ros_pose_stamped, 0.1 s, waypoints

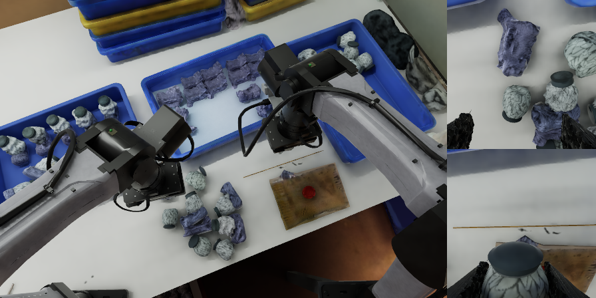R 329 -136 112, -2 -2 -100, 27 -96 1, 43. L 230 132 110, 0 0 -100, 21 -98 0, 65. Camera 103 2 702, 35 -1 -94, -2 -100 0
right_pose: {position: {x: 0.3287, y: -0.1360, z: 0.1125}, orientation: {x: 0.991, y: 0.135, z: -0.012, w: 0.007}}
right_gripper: {position: 0.0425}
left_pose: {position: {x: 0.2303, y: 0.1323, z: 0.1098}, orientation: {x: -0.994, y: -0.108, z: 0.001, w: 0.000}}
left_gripper: {position: 0.0653}

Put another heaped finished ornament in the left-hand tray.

right_pose: {position: {x: 0.3424, y: -0.1503, z: 0.1285}, orientation: {x: 0.988, y: 0.155, z: -0.003, w: 0.002}}
right_gripper: {position: 0.0356}
left_pose: {position: {x: 0.2215, y: 0.0925, z: 0.1118}, orientation: {x: -0.989, y: -0.146, z: 0.001, w: 0.005}}
left_gripper: {position: 0.0647}
